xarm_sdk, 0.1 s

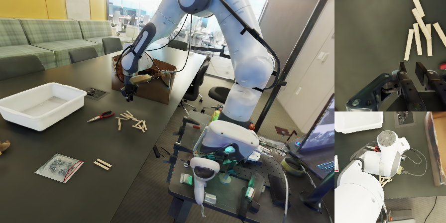R 598 -136 98, -3 0 -100, 31 95 -1, 20. Camera 89 662 599, 25 -82 -51, -91 -38 16
arm.set_servo_cartesian([598.0, -136.3, 97.7, -179.6, -1.4, 162.1])
arm.set_gripper_position(205)

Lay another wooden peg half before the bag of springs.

arm.set_servo_cartesian([605.9, -131.3, 71.4, -180.3, -0.2, 157.7])
arm.set_gripper_position(203)
